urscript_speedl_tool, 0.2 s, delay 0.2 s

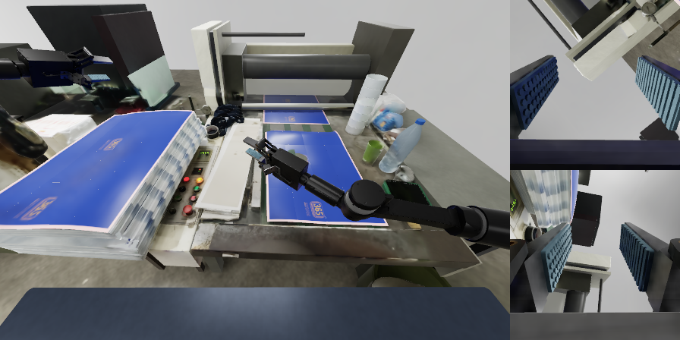R -20 348 464, -73 -2 68, -11 -98 -14, 42. L -542 180 709, 41 23 88, -64 76 10, 66. Base. Camera 647, 0 70 71, 100 1 0

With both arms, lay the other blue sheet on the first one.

speedl(in_tool([0.000, 0.000, 0.000, 0.00, 0.00, 0.00]), a=5) # right
rq_move(125) # right
speedl(in_tool([0.000, 0.000, 0.000, 0.00, 0.00, 0.00]), a=5) # left
rq_move(52) # left
set_base([0.004, 0.050, -0.01])
